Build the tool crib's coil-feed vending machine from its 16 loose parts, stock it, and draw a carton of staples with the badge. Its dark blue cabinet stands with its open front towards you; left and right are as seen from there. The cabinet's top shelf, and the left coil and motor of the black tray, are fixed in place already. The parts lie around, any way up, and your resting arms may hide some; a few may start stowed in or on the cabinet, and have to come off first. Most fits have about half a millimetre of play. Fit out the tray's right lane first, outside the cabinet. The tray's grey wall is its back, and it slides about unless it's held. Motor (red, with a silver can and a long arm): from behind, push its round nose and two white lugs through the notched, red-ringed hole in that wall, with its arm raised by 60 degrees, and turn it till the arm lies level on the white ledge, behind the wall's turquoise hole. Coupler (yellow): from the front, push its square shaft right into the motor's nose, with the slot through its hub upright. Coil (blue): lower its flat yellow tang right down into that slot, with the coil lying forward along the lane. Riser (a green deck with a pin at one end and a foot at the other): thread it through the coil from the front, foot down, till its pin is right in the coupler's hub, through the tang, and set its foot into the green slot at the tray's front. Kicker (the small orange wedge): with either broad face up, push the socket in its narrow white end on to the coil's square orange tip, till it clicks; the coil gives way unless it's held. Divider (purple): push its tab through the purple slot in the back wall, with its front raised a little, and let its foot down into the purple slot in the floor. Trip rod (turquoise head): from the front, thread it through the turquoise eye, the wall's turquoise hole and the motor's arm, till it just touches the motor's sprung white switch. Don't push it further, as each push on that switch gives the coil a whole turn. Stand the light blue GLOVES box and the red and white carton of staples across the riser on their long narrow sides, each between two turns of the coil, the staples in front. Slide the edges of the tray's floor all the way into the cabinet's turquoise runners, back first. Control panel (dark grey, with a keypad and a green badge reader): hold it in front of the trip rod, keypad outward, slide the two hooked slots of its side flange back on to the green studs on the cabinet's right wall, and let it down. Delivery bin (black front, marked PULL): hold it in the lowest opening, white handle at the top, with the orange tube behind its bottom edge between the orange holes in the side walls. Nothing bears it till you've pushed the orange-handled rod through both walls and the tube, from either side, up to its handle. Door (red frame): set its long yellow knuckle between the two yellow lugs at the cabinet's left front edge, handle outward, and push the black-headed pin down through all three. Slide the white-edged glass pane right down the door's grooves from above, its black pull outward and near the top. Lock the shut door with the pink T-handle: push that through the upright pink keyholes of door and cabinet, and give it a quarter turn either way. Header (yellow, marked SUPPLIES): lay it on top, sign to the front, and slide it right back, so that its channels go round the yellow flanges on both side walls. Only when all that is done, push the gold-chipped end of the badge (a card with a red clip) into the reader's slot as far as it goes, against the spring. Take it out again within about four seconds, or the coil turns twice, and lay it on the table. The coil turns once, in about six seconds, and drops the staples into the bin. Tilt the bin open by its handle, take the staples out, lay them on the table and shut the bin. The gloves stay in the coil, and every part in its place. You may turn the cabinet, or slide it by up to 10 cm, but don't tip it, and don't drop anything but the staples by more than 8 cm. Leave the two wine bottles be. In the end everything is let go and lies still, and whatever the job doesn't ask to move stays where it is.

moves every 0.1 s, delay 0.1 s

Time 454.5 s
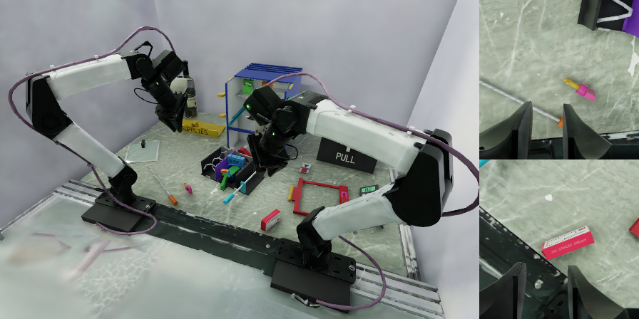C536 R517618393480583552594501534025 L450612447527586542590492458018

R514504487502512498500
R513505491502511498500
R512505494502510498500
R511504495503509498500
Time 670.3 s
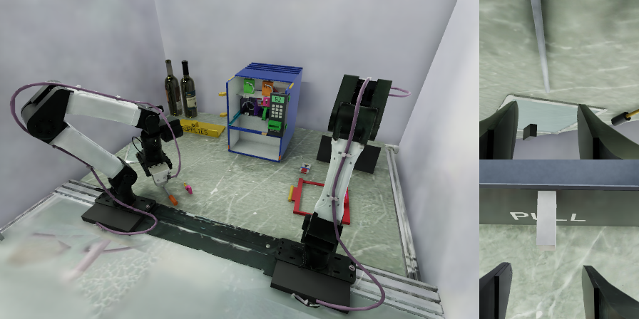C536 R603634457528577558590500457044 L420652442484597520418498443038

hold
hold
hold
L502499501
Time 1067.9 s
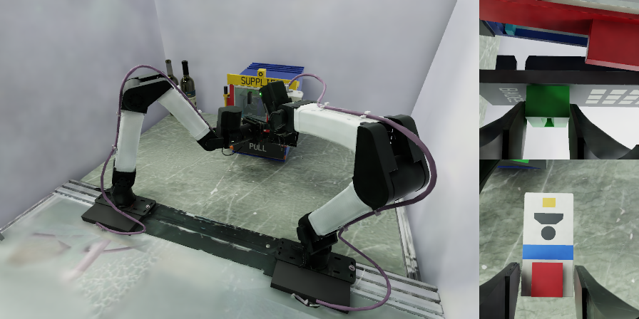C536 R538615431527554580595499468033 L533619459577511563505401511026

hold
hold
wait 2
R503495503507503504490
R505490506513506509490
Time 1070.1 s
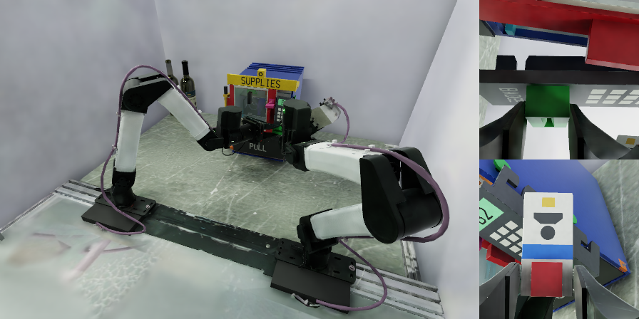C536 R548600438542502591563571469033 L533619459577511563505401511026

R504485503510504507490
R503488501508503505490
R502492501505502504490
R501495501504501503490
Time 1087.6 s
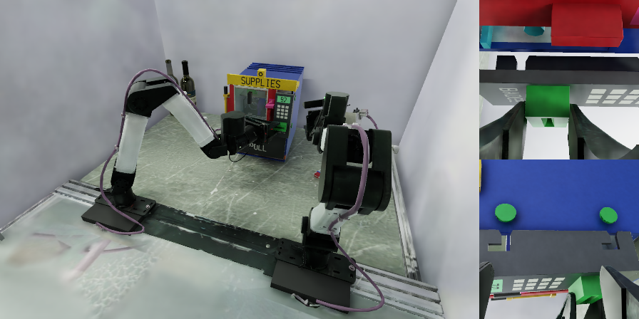C536 R558600450511517598517597481070 L533615458564500577501400499026

L498500504
L498500504
L498500504
L498500503
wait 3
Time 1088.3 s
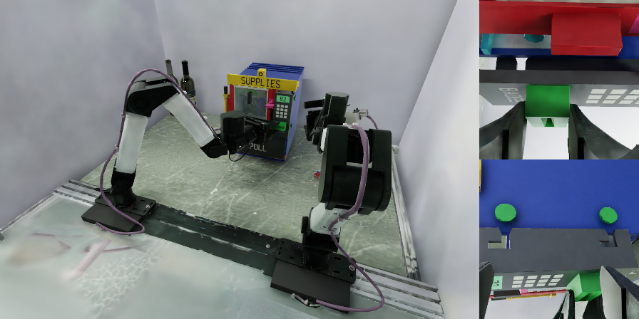C536 R558600450511517598517597481070 L533615459563500577501400499026

L500500502
L501500504
L501500506
L502501507500499499490
L502501509
L503501509
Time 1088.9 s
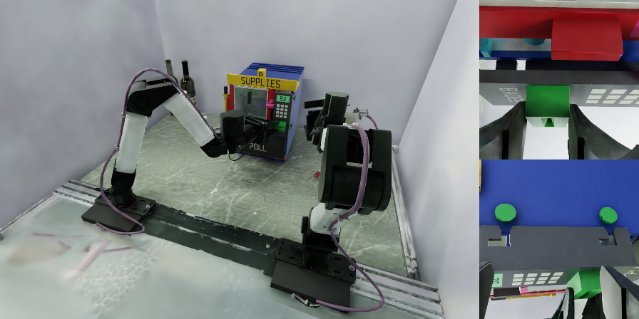C536 R558600450511517598517597481070 L533615460564500577501400499026

L502499507
L501497505
L501497504
L500497503
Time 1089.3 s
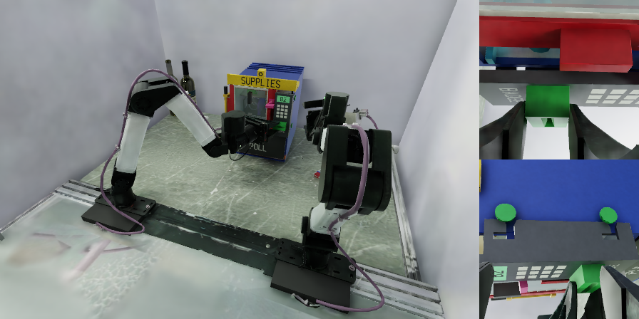C536 R558600450511517598517597481070 L533616461564500577501400500026

L500497503
L500497503
L500497503
L500497502
L500498501
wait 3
L501498502
L501498504
L502498506501501499490
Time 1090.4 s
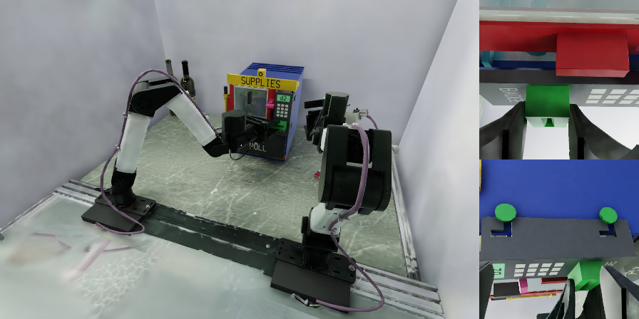C536 R558600450511517598517597481070 L534615462563500577500400500026

L502499507
L502499508
L502498508
L502498508
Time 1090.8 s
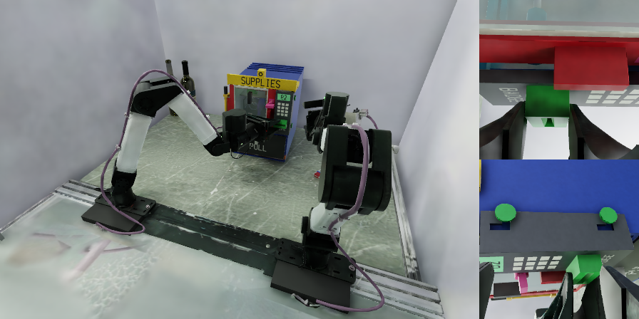C536 R558600450511517598517597481070 L534615464564499577500400499026

L502499509
L502499508
L502499509
L501499506
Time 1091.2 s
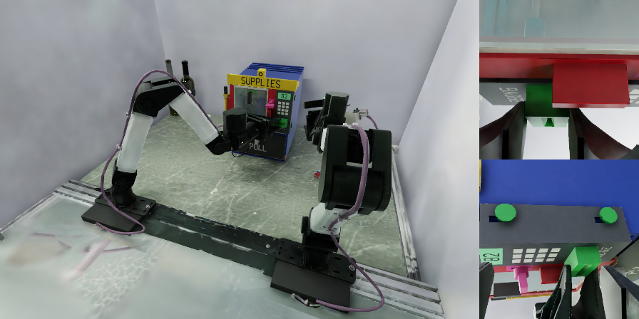C536 R558600450511517598517597481070 L535615466564498577499400498026

L500499504
L500499502
L500499502
L499499502
L499499502
L499499502
L500499502
L498499501
L496499499
L496499499
L496499499
L497502499
L497505499
L497507499
L497510499
L497513499
L497516499
L497515499
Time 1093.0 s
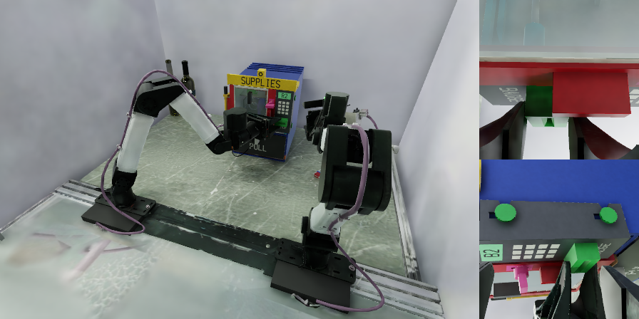C536 R558600450511517598517597481070 L535615467564498577499400498026

L497515499
L496515499
L496515499
L496515499
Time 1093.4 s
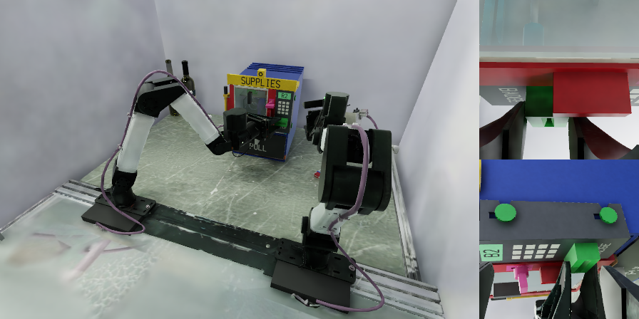C536 R558600450511517598517597481070 L535615467564497577498400498026

L497515499
L497515499
L497514500
L497514500498499503490
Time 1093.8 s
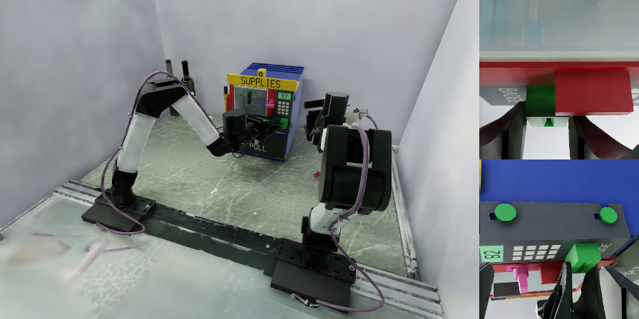C536 R558600450511517598517597481070 L535615467565495576497400497026

L497513500498499503490
L497513500497499503490
L497514500497499504490
L497511500497499504490
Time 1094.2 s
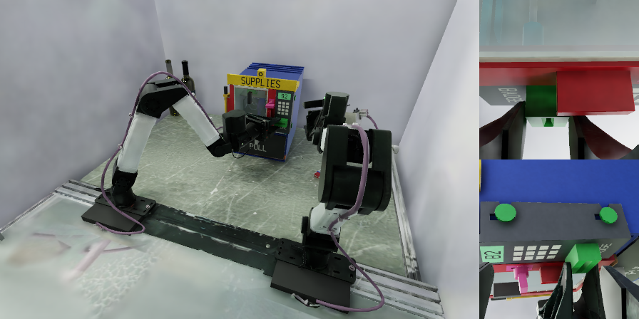C536 R558600450511517598517597481070 L535615467565495576496400496026

L498509500497499504490
L498506500497499504490
L498504500497499504490
L499502500497499504490
L499500500497499504490
L499500500497499504490
L499500500497499504490
L499503500497499504490
L499506500497499504490
L499509500497499504490
L499512500497499504490
L499513500497499504490
L499515500497499504490
L499518500497499504490
L499519500497499504490
L499518500497499504490
L499519500497499504490
L499519500497499505490
L499519500497499505490
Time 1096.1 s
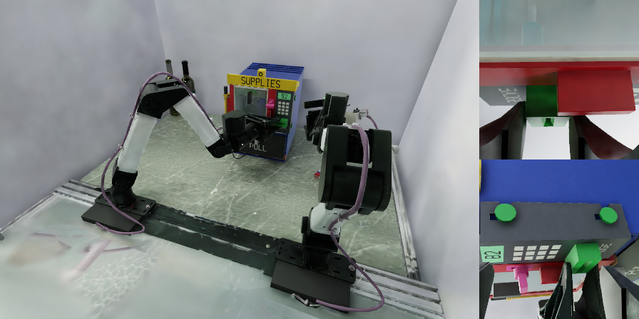C536 R558600450511517598517597481070 L535615467565493576495400496026

L499519500497499505490
L499518500497499505490
L499518500497499505490
L499518500497499506490
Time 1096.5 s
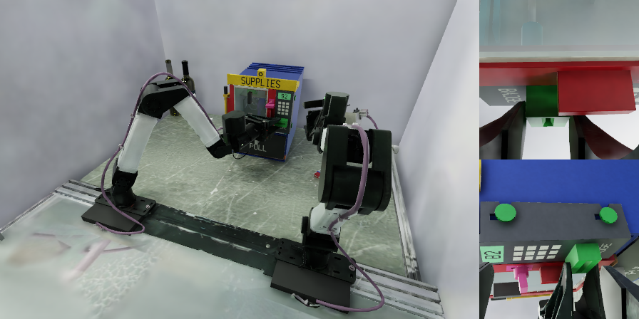C536 R558600450511517598517597481070 L535615467565493576494400496027

L499515500497499506490
L500512501497499506490
L500509501497499506490
L500506501497499506490
L501503501497499506490
L501500501497499506490
L501500501497499506490
L501501501497499506490
L501503501497499505490
L501506501497499505490
L501509501497499505490
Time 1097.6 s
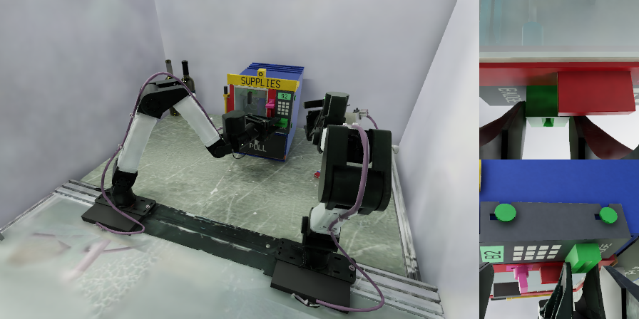C536 R558600450511517598517597481070 L535615467565494576495400496027

L501512501497499505490
L501515501497499505490
L501518501497499505490
L501518501497499505490
L501521501497499505490
L501523501497499506490
L501523501497499506490
L501523501497499506490
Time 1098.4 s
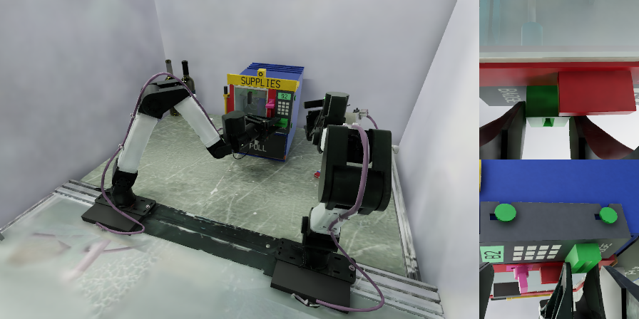C536 R558600450511517598517597481070 L535615467565493576494400496027

L501523501497499507490
L501523501497499507490
L501523501497499508490
L501523501497499508490
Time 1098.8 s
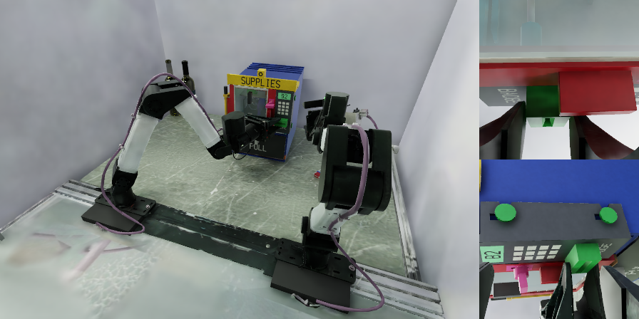C536 R558600450511517598517597481070 L535615467565492576493400496027

L501523501497499508490
L501523501497499508490
L501523501497499508490
L501521501497499508490
L501517500497499508490
L500515500497499508490
L500512499497499508490
L500509499497499508490
L500506498497499508490
L500504498497499508490
L499501498497499508490
L499501498497499508490
L499501498497499507490
L500505498498499507490
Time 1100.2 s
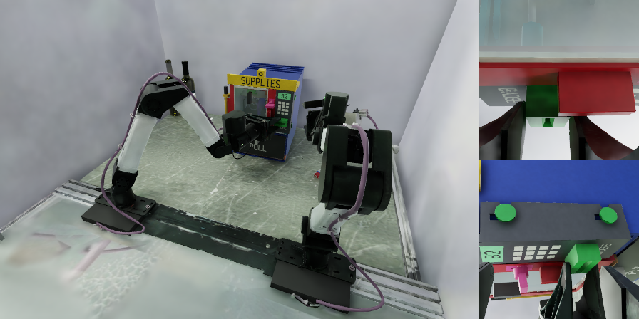C536 R558600450511517598517597481070 L535615467565494576494400497027

L500508498498499506490
L500512498499499506490
L500515498499499506490
L500518498499499506490
L500521498499499506490
L500521498498499506490
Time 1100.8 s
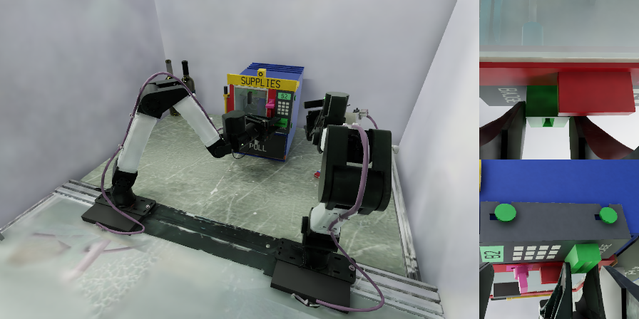C536 R558600450511517598517597481070 L535615467565494576494400497027

L500524498498499507490
L500527498498499507490
L499528498498499507490
L499528498497499508490
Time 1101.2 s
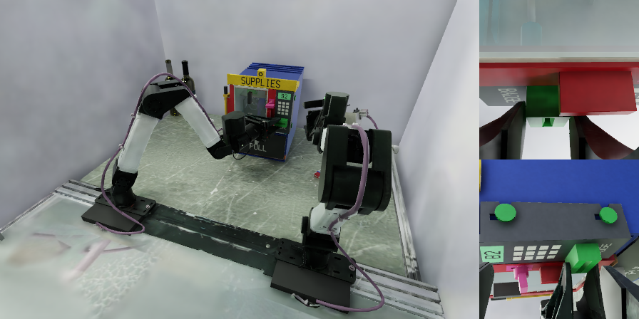C536 R558600450511517598517597481070 L535615467565492576492400496027

L499528498497499509490
L499528498497499509490
L499528498497499509490
L499528498497499509490
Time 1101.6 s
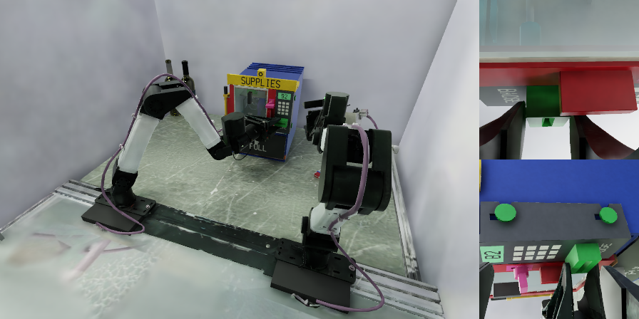C536 R558600450511517598517597481070 L535615467565491576491401495027

L499528498496499510490
L499528498496499510490
L499528498496499510490
L500525498496499510490
L500522499496499510490
L501520499496499510490
L501517499496499510490
L502514499496499510490
L502512500496499510490
L502509500496499510490
L503506500497499510490
